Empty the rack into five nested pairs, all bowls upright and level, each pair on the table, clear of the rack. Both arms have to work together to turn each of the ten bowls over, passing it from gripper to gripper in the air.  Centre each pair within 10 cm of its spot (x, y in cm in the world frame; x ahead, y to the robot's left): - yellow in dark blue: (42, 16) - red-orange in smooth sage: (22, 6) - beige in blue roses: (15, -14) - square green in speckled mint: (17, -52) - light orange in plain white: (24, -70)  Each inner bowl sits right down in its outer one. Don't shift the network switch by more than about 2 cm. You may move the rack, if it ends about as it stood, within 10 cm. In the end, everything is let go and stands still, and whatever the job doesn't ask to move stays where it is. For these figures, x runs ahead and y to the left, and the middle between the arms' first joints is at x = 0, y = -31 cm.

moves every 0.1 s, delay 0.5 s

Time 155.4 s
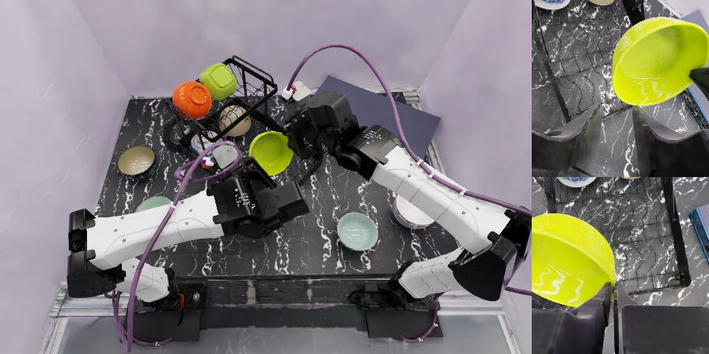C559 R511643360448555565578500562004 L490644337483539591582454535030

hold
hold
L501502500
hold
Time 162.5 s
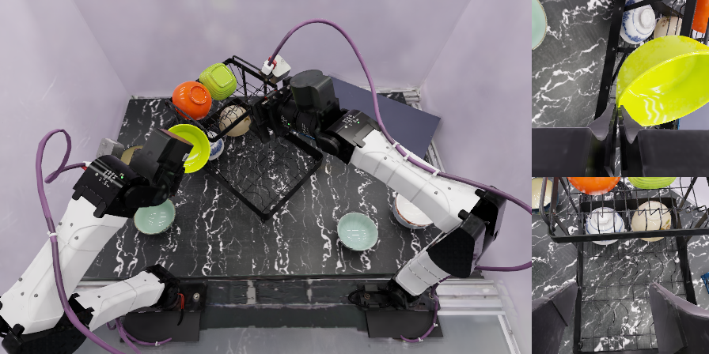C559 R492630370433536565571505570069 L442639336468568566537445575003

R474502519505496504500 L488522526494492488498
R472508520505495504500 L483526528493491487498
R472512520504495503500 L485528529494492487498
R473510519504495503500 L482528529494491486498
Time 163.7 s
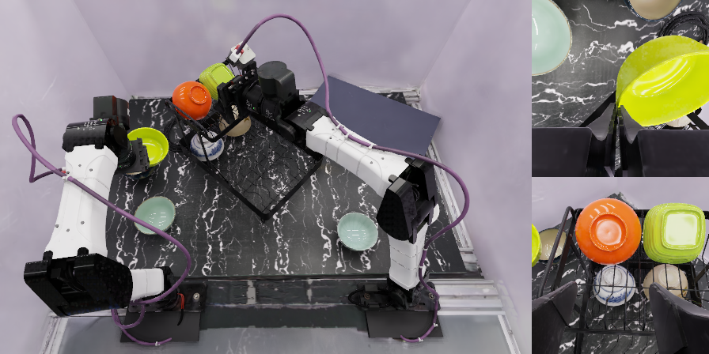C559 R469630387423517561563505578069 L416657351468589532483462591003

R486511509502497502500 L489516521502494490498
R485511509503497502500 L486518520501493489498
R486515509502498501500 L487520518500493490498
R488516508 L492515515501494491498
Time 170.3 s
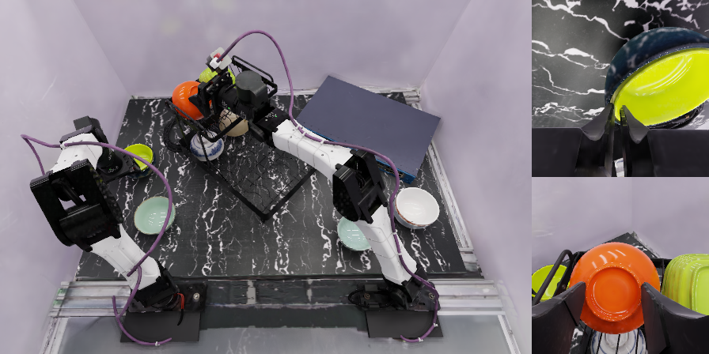C559 R449637400417497555555506583052 L394693369490597521450477584007

R511474497500500502490 L501468498
R518470496499499503490 L499472502503500502500
R524461494498499504490 L498476504504500502500
R532449489496498506490 L498481504504500502493
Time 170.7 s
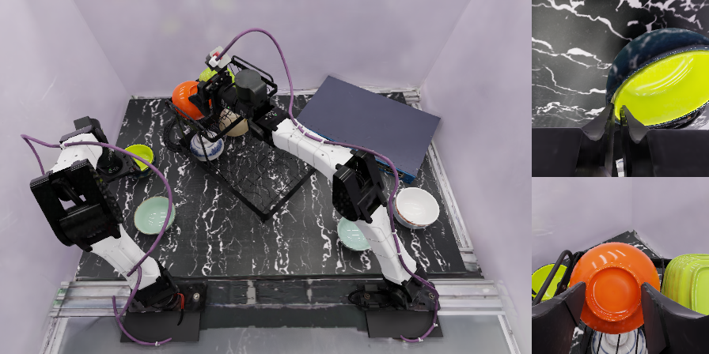C559 R449636400417498555555506583052 L395692368491598519450479584007

R542438486495498508490 L497486505504500503493
R538440487497499508490 L497485505504500503500
R538438487497499509490 L497488505504500503500
R538444483495498509490 L497494505504500503500
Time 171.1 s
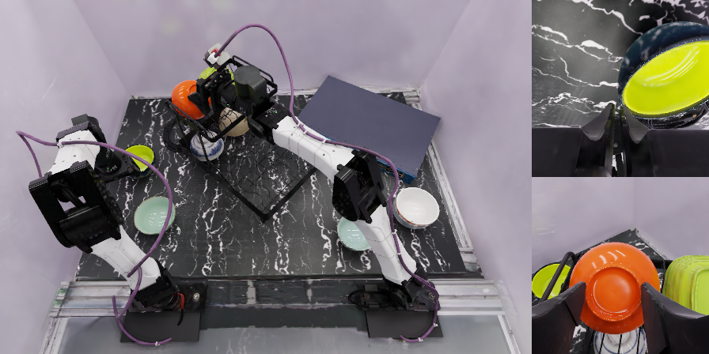C559 R449635399416500554554507584052 L396690366493598516450482585007

R542454479490496509490 L497499505504500503500
R547455477488496509490 L497504505504500502500
R550455473485495512490 L497506505504500502500
R550456468483494514490 L496507507505500503500
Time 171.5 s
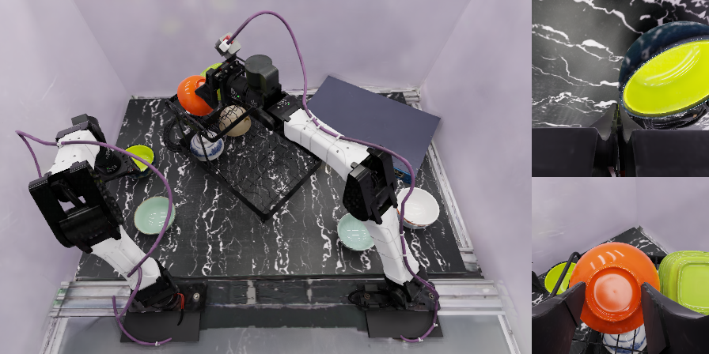C559 R456627398415501553553514584052 L396690366493598516450483585000

R538464470486495512490 L496504507504500503500
R533472468485494512490 L496501507504500502500
R530479467483493513490 L496497508504500502500
R531491464479491513490 L496497507503500502500
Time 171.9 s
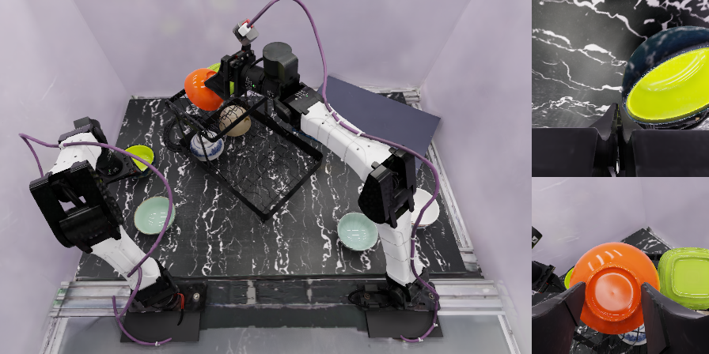C559 R463621395414501551550523583052 L396692365493598516450483585000

R532489464479492515490 L497497505
R530486462480492516490 L497491505502500501514
R527486460481491517490 L497484504502500501507
R524487459481491517490 L498474504502500501509
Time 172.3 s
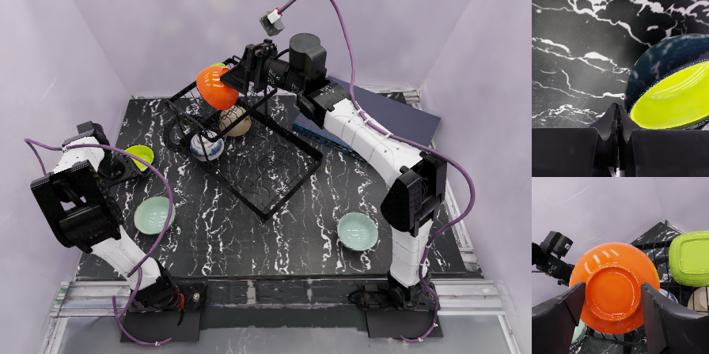C559 R475614388412502548544544579052 L396695365492598517450481584000

R524491460480491517490 L497463505
R523495462480491516490 L507455504506505503500
R523497462480491515490 L519452501510509504500
R521498465482492514490 L532452496513514504520
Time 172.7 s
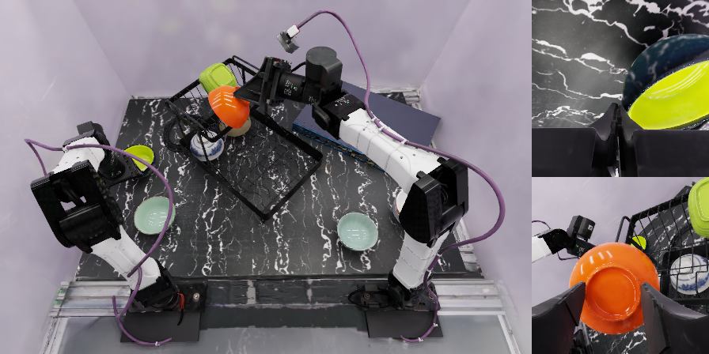C559 R482621380409506541535566566052 L396695366492598518450480584005

R520498467484493513490 L540453494515516504520
R518496470487494512490 L540460494513516503514
R518497471488494511490 L540465495513516503500
R518499472488494511490 L539467496514517503500
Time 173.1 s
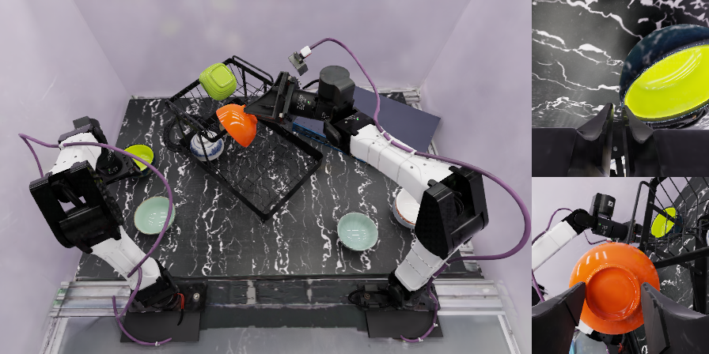C559 R487626370406505533522584549052 L396690366492598518451480585009

R518499473489495510490 L538468496514516502500
R518501473488495510490 L538465497516517503500
R518502472487494510490 L539464498517517503500
R518500473489495510490 L537467498516516503500
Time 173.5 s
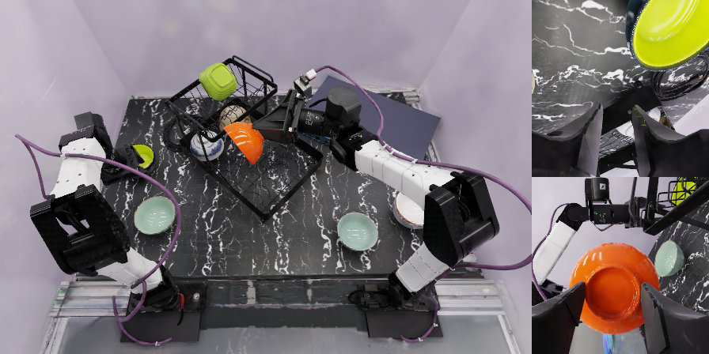C559 R491633362404504527512594530052 L405679363491595530463469587029

R517500474489495509490 L539467497517517502500
R517499475490496509490 L539466497518517502500
R516497477492496508490 L537469497516516502500
R514492483496498507490 L538468496517516502500
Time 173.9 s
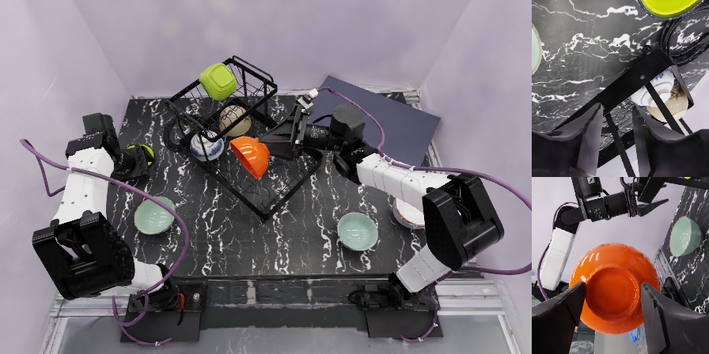C559 R494639355402503521506599514052 L416673360494591540477460588029

R511487490500499506490 L539467495518517502500
R509485494503500505490 L535471495517515502500
R509487495503501504490 L537468494518516502500
R509490496502501503490 L537466494519516502500
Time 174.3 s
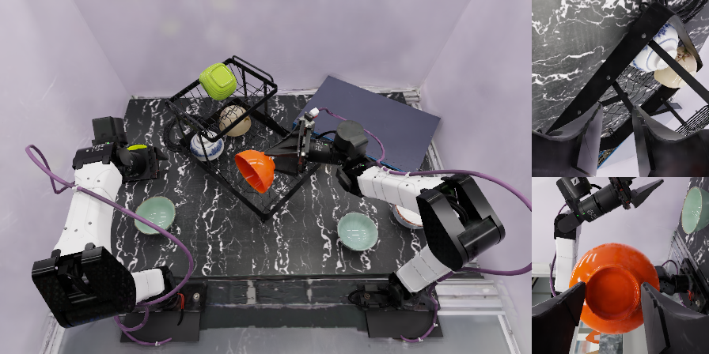C559 R496645349401501516500600498052 L427666357499586551491449586029

R508491496502501502490 L533470495517515501500
R507492497 L534469493518516501500
R504493497 L535468492519516501500
R502497498 L532470493517515501500
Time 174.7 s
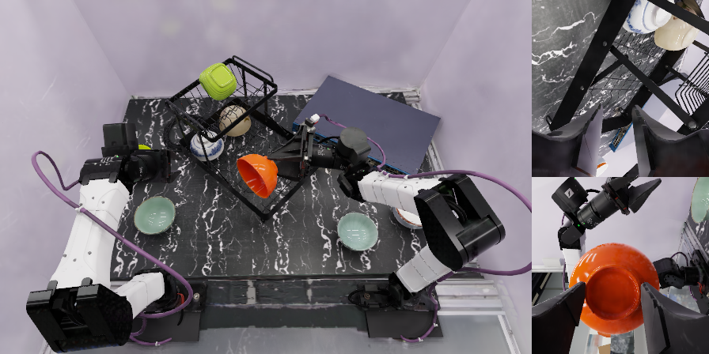C559 R497645346401497514497600494052 L438661354506579560505439579029

L535467491519516500500
R500503501 L534466491520516500500
R500503501 L529470493518513500500
R500502501 L531468490519515500500
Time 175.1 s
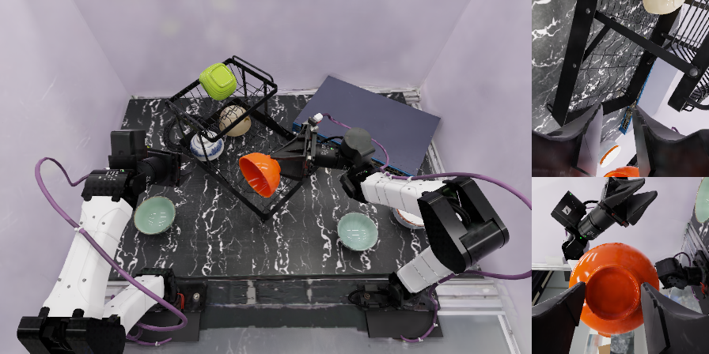C559 R499643345401495515495600496052 L448655350514572568517431570029

R500502501 L532465490521515500500
R500502501 L527469492519513500500
R499502501 L530467489520514500500
R499502501 L530465489521514500500
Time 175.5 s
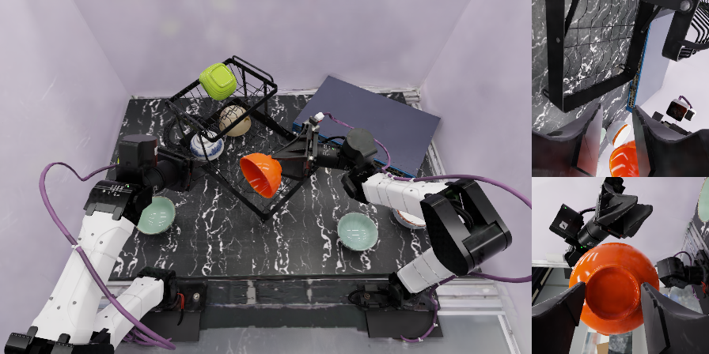C559 R500642345401495514494600497052 L458650346526564573528423558029

R499502501 L525469491519511500500
R499502501 L528466488520513499500
R499502501 L527465487521513498500
R499502501 L523467490519511498500
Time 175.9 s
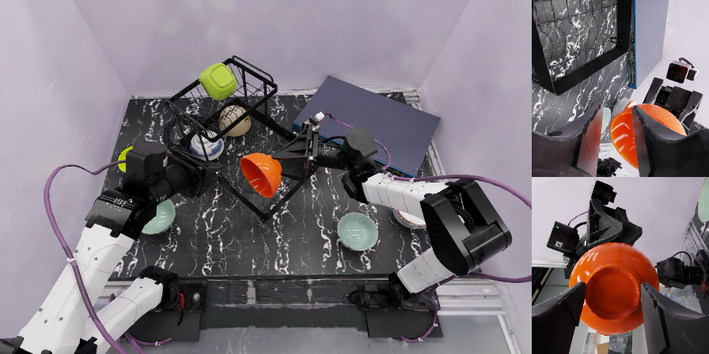C559 R500642345401495514494600497052 L468646341537555575537417543029

R499502501 L524467488519512497500
R499502501 L520468491518510497500
L520469490518510497500
L519470490516509496500
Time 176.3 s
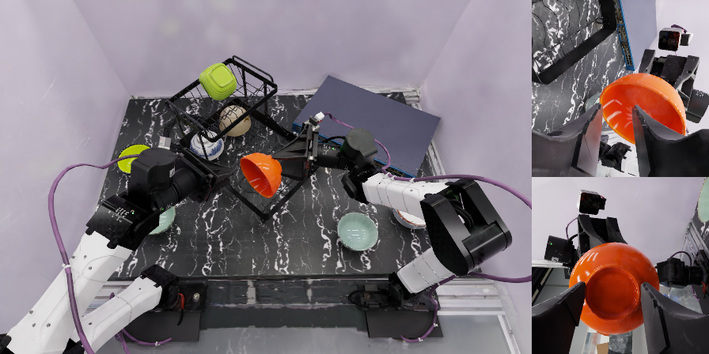C559 R500642345401495514494600497052 L476641336547547575543414527029

L516471493515507496500
L513472495514506496500
L511473496513505496500
L509475496512504496500
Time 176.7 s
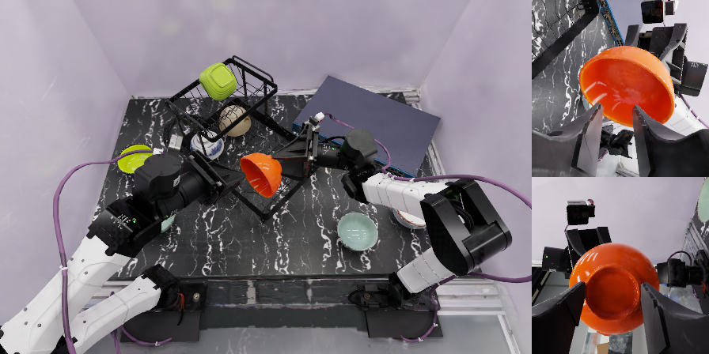C559 R500642345401495514494600497052 L483638332557539573546412512029

L509476496511504496500
L509476495510504495500
L509476495510504495500
L507477497509503495500
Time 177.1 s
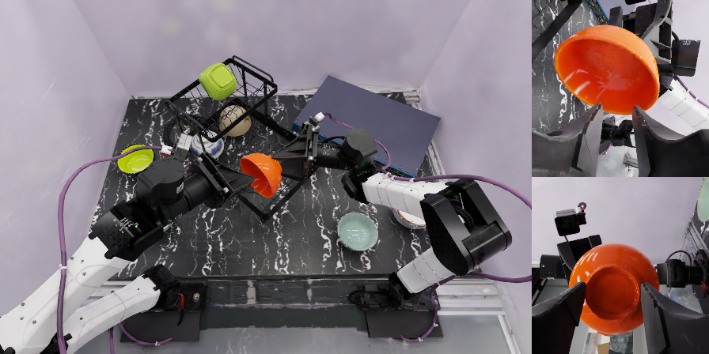C559 R500642345401495514494600496052 L488635329562534570547412501029

L505478498508502495500
L503479500508501495500
L503480500507501495500
L503480500507501495500
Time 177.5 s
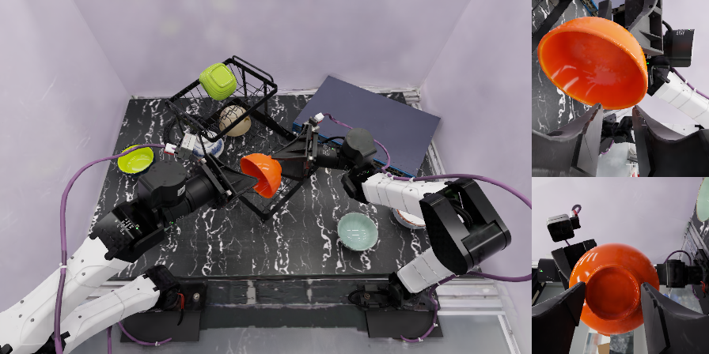C559 R500643345401495514495600496052 L490634327565531569547412495029

L503480500507501495500
L502482500506501495500
L501485500505500496500
L501490500503500498500
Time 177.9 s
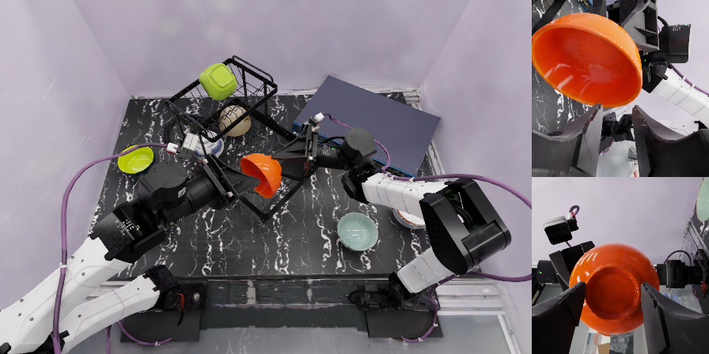C559 R500643345401495514495600496052 L491633326566530569547412493029

L500495500
hold
hold
hold
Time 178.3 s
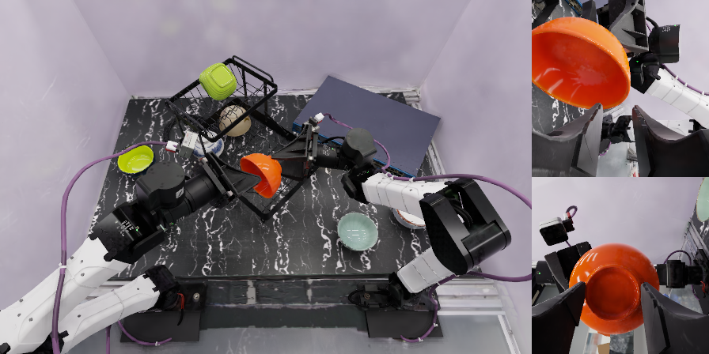C559 R500643345401495514495600496052 L491630327568525569544411488029

L503499503
L506500506500499499500
L509499509
L510499511502499498500
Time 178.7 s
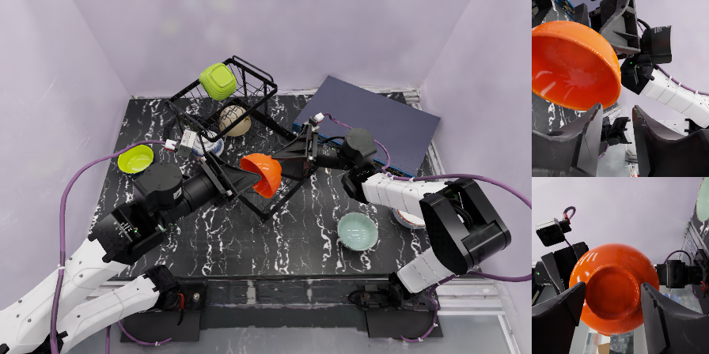C559 R500643345401495514495600496052 L492629326568522570543411486029

L511500511
L510500509
L507501506500500499495
L505502504500500499495
L502500502
hold
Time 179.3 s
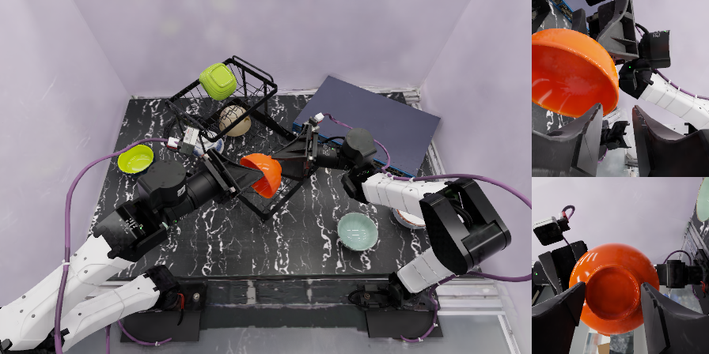C559 R500643345401495514495600496052 L493628329568521570543411486029

L501502501
L501503500
L501504500499500500483
L501504500499500500483
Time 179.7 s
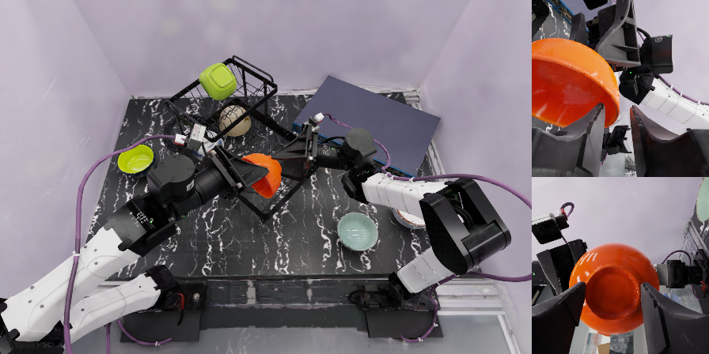C559 R500643345401495514495600496052 L496629331568521571543411486025

L501504500499500501488
L501503500
L501503500
L501502499
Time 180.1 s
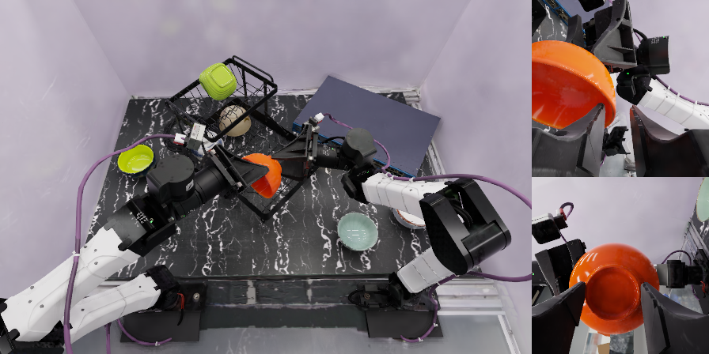C559 R500643345401495514495600496052 L496628331568520571542411485022

hold
L500502499500500500494
L500502499500500500494
hold
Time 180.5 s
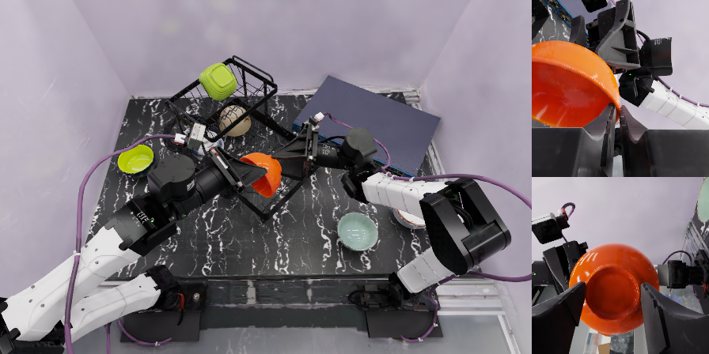C559 R499642345401495514494600496052 L496629332567521571543411486005

hold
hold
hold
hold
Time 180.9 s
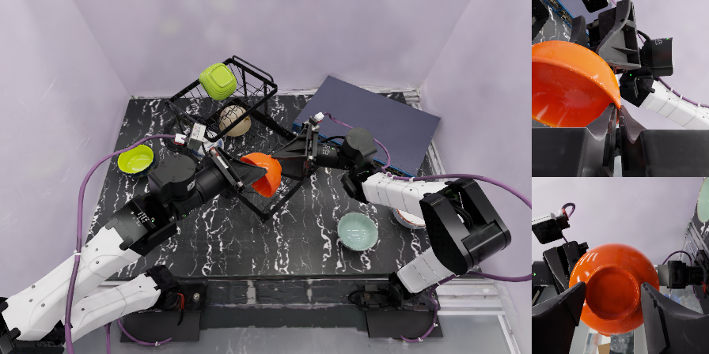C559 R499642345401495514494600496052 L496629332567521571543411486004

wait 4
R501500499500500500514
R501501499500500500514
R501500499500500500512
R500500499 L500497500
L500496501
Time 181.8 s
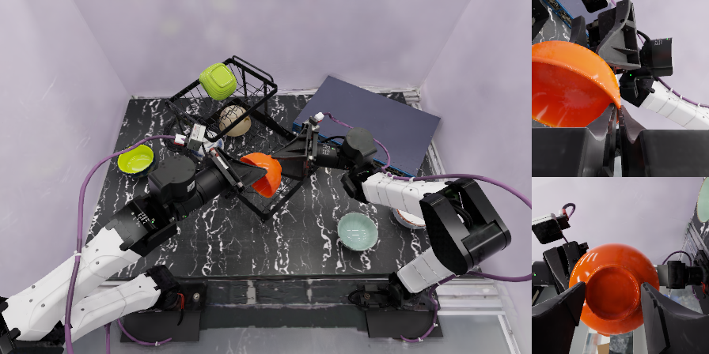C559 R499642345401495514494600496052 L496629332567521572543411486003

L500496501
L500496501
L500496501
L500496501
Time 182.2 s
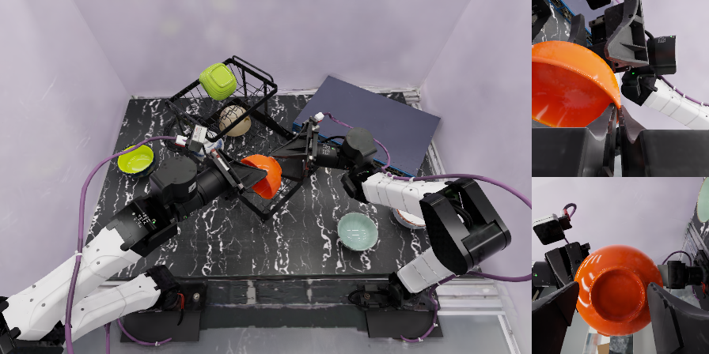C559 R499642345401495514494600496065 L496630331567522571544411486003

R502501501500500500515 L497496498
R504501503500500500515 L495495496
R510501505505503496511 L487501494498501505497
R516502507511505492500 L480506492495503510497
R523502507516507487486 L473513491493504517497
R526500504520508485486 L469518492492505522497
R528501501521508483460 L469526490490507525497
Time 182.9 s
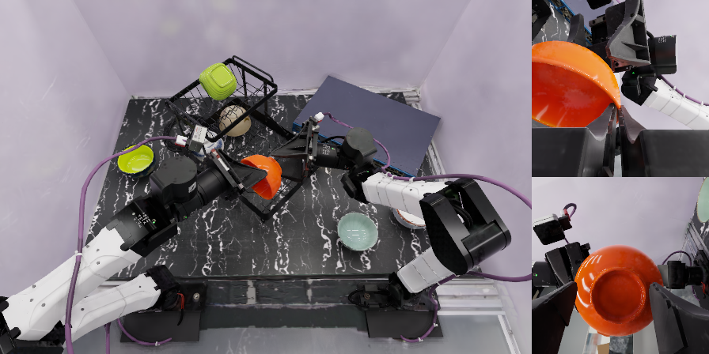C559 R499642345401495514494600496074 L496631331567522571544411486003

R528503500521508482464 L468534490488508527497
R529506501521508481473 L467539490487508528497
R530506501521508481494 L466540490487509528497
R531505499521508480500 L465538490487510528497
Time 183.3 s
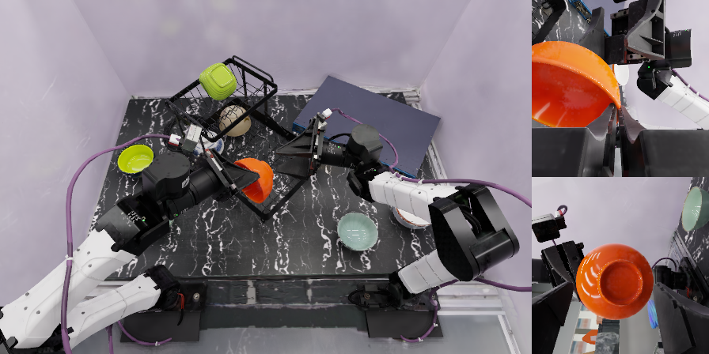C559 R503643347402499519499600503076 L492632330566529569548413490003

R532504498520509480500 L463537491487510527497
R533503496520509480500 L461535491487510527497
R534502496520509480500 L459533491488511526497
R535503495520508479500 L458532491487511526497
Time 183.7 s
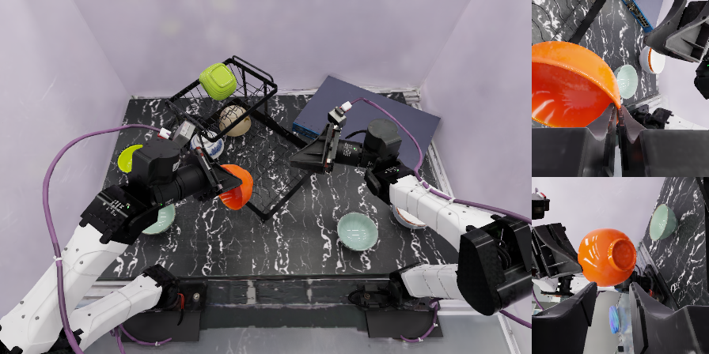C559 R511642347404507527514596524032 L482636329560548564565424495003

R536502495519508479500 L457532492486511525497
R536501494519508479500 L456530492486511525497
R536500493518508479500 L454529494486511526497
R535500491518508479500 L451528494486511526497
